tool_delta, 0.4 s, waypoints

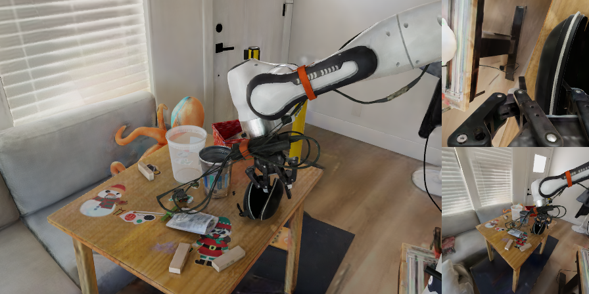R 155 577 778, 32 91 -26, -90 38 23, 41. Camera 620, 0 49 87, 100 0 0

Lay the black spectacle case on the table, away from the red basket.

R500498439500500500499
